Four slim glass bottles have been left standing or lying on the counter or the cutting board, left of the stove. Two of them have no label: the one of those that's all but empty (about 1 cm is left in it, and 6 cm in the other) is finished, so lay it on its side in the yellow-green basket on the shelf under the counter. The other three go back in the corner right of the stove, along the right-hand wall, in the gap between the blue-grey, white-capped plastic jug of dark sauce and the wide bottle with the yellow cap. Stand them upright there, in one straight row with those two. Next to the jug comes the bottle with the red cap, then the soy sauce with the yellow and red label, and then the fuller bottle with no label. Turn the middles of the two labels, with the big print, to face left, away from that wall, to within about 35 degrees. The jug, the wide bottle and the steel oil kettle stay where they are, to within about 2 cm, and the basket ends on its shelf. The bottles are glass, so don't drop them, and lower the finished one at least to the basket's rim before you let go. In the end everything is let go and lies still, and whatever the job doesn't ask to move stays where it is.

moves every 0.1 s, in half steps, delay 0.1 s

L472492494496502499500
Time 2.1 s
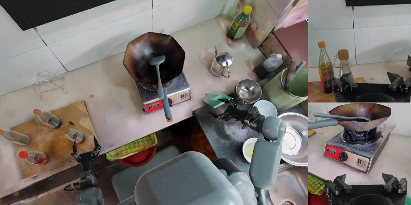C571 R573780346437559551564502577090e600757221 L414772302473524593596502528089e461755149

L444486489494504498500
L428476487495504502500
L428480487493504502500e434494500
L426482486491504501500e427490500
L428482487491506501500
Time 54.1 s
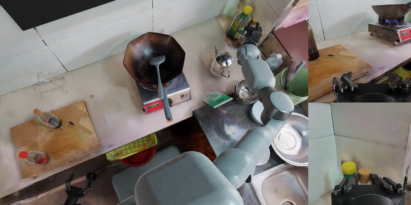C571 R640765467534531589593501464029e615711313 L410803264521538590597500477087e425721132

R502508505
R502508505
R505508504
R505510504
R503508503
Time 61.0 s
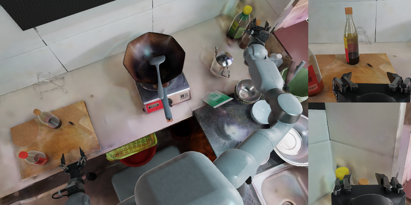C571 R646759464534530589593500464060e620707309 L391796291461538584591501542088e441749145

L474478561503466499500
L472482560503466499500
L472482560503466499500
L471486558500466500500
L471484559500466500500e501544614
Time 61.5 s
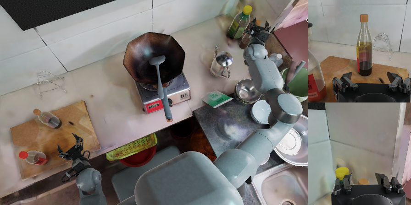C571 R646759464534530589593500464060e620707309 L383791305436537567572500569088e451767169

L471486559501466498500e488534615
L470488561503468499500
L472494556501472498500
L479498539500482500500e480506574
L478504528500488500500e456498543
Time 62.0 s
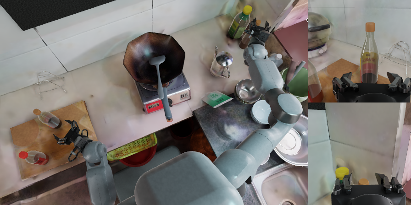C571 R646759464534530589593500464060e620707309 L374787318420537546550499587088e453775197

L476506523497492501500
L479504522500494500500
L483506517500494500500e461494523
L485506511498494499500e451490515
L487502512499496502500
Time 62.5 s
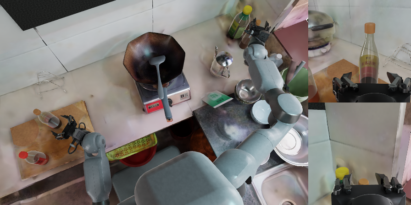C571 R646759464534530589593500464060e620707309 L369788323416538540543500590088e444774205

L489502513
L490506509500496500500e467492513
L489502511e462490515
L490500509497498501500
L496502505
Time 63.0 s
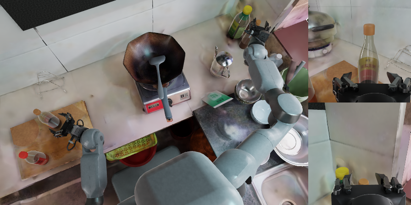C571 R646759464534530589593500464060e620707309 L366788325415537538540500592088e437773208

L501504503
L504504501
hold
hold
hold
hold
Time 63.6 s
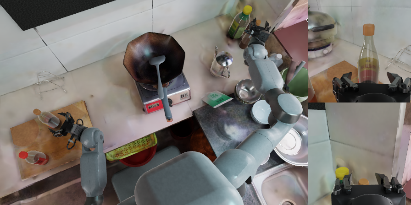C571 R646759464534530589593500464060e620707309 L366789325415537537540500592088e436772210

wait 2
L475512510
L451522522
L442522518
L449518515e462486515
L461514511e464486510
L469508509
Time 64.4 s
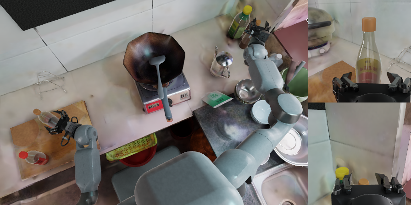C571 R646759464534530589593500464060e620707309 L356794330415538537540500592088e431770214

L487504506502500501460
L493500502502500501460
L496498500500500500460
L496498499500500500460
L498498499500500500460
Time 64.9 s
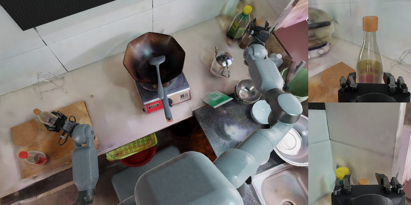C571 R646759464534530589593500464060e620707309 L354795331415538537540500592063e429769215

L496498499500500500460
L496486499
L498474499
L498452499
L497436503
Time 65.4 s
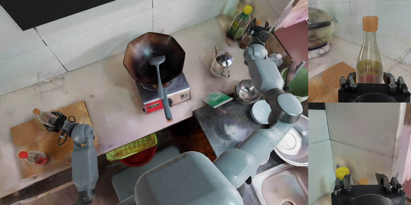C571 R646759464534530589593500464060e620707309 L354793330415539536540501592064e428769215

L496448505e482492502
L496472505e485494501
L499488504
L499488504
L499488504
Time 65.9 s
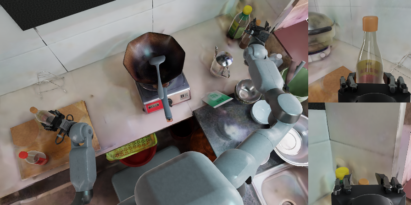C571 R646759464534530589593500464060e620707309 L354787330415539537540501592064e426768215

L499488504
L499490502
L499494502
hold
hold
hold
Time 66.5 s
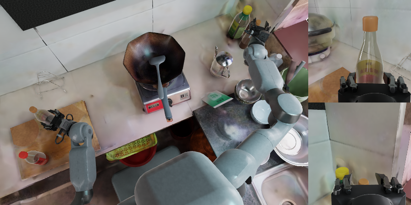C571 R646759464534530589593500464060e620707309 L354786331415538537540500592064e426768215

hold
L502496505502502501490e497500497
L509488521503510503490e491496495
L523474545506522507490e481492488
L540462563508532507490e472488485
L558454576509542510490e464484482
L581452583509550510490e457480477
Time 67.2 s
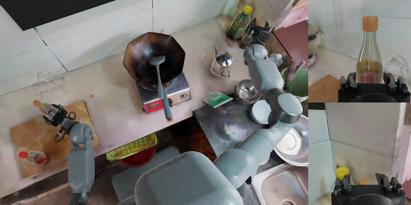C571 R646759464534530589593500464060e620707309 L360781341422532554556498583064e422766212

L606454580507558509490e453476473
L631460572505564508490e451472472
L652472557503566510490e450468470
L674488537499570508490e448464469
L687502510496572505490e448460467
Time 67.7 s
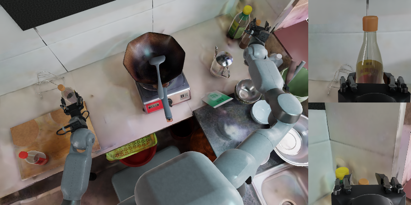C571 R646759464534530589593500464060e620707309 L392772359461524589592502540064e409759205

L690512481494570504490e449458465
L688524453491570501490e454456465
L683534427487568499490e457456466
L665538407486562499490e460456470
L649536397484556496490e466458472
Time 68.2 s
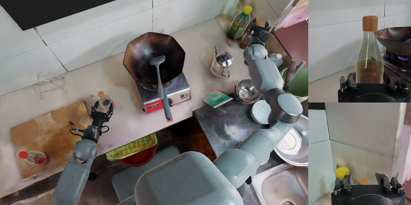C571 R646759464534530589593500464060e620707309 L440779349521532592597504477064e397748197

L625530392485550494490e473462475
L604524397485542494490e476466478
L578520410487534495490e483472483
L557512430490526494490e488480487
L530506460495514496490e492488493
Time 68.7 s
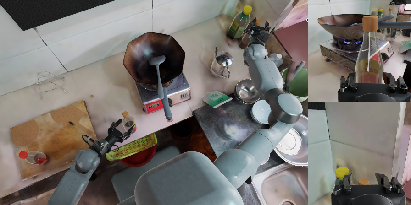C571 R646759464534530589593500464060e620707309 L467787323555542572581495441064e391739191

L514498486e497496497
L506496496
L504496500
L504496500
L504496500
L504496500
L503496499
hold
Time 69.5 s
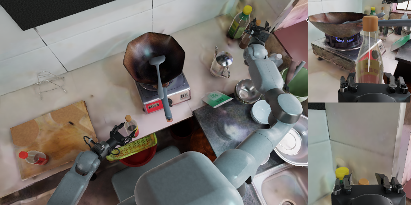C571 R646759464534530589593500464060e620707309 L470787320559542569578493438064e390738190

hold
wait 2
L508502501501502498490e502504507
L533508504502512494490e504512523
L564518506504526489490e509524549
L586526505507538488490e515530572
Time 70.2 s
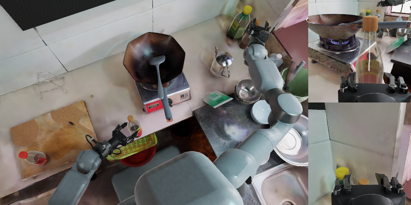C571 R646759464534530589593500464060e620707309 L476787320565538565573491432064e391740194

L598536495507548488490e518530591
L604544480507558492490e523526607
L596556462510564497490e525516617
L578564449509568504490e528506620
L548574442506568511490e530496617
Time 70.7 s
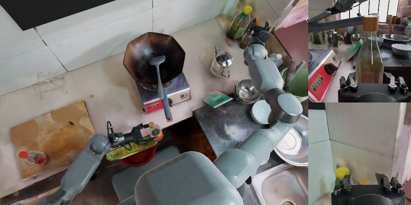C571 R646759464534530589593500464060e620707309 L503795313593527525527494404064e396746218

L519572445507562516490e529486608
L495568453506552517490e525480591
L481556465505540515490e521482568
L482536485502524511490e516488543
L488518498500508506490e508494518
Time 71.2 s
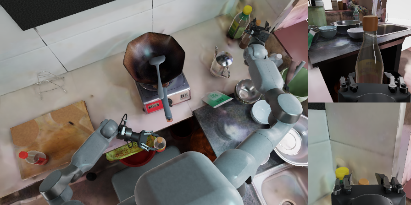C571 R646759464534530589593500464060e620707309 L507809299591537480479501402064e403743241

L495506502
L497504501
L497504503
L497504503
hold
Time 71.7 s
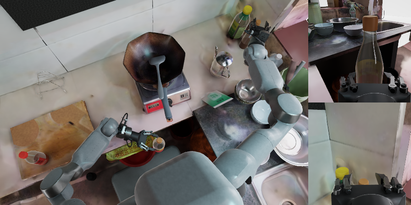C571 R646759464534530589593500464060e620706309 L506811299590538478477500403064e403743243

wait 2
R495496502501496498500e503498499
R476482508502490494500e506490496
R451464511502480488500e511480494
R424448513504468484500e518470488
R406444504505460481500e522462481
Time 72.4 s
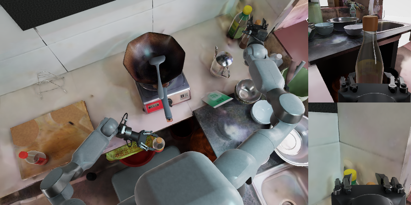C571 R638754466525527593597495475060e621704308 L506811299590538478477500403064e403743243

R392450490505456476500e527458474
R377470468501450475500e530456467
R367494440497444475500e536456458
R367522406492442476500e538458446
R369550372486440480500e539464438
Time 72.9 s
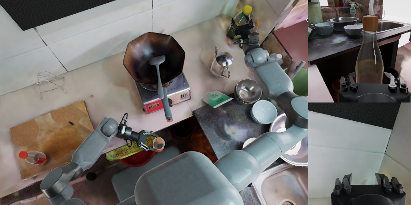C571 R606748458486525596595475521060e628694300 L506811299590538479477500403064e403743243

R368578337481440482500e539472432
R372600305479440488500e538484425
R365608274476438495500e536498419
R362598253476440501500e533510416
R355584238476440508500e528520416
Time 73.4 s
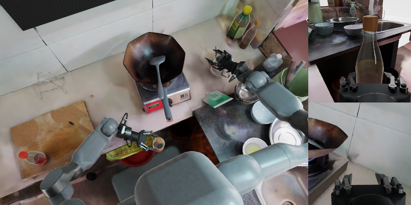C571 R569772409441545568563473573060e637690283 L506811299590538479477500403064e403743243

R352566228476440512500e520530420
R353538231480444518500e516536425
R355512242482448523500e510542431
R366492259484450524500e504546439
R381472287489454524500e501546449
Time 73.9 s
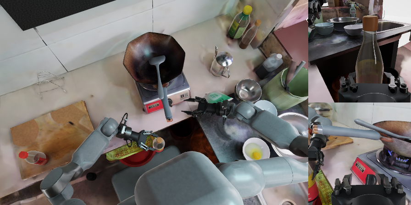C571 R532785341412544519518495598060e642697265 L506811299590538479477500403064e403743243

R400460320493462523500e498542456
R422458358497470520500e496536466
R444466397498478516500e496528477
R467478442498486510500e497518486
R487490478500494504500e498508495
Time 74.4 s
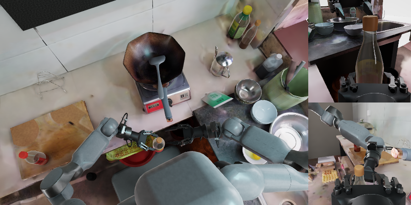C571 R512777302405529490489500599060e641705256 L506811299590538479477500403064e403743243

R497498497
hold
hold
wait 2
R486506497
R475510497
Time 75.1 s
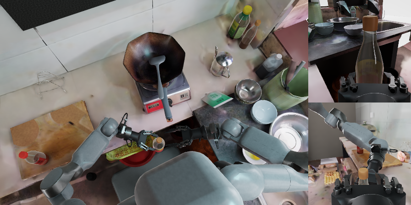C571 R510776301405528489488500599060e641707256 L506811299590538479477500403064e403743243

R472508494
R476506495
R480504497
R484502496
R488502498
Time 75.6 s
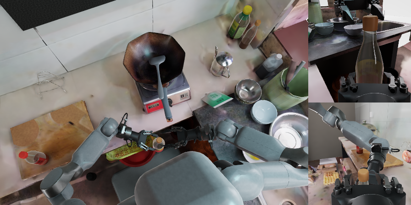C571 R505778300405528489488500599060e640709261 L506811299590538479477500403064e403743243

R490502498499500502500
R490504498
R490506498
R492504499
R496502500500500500460
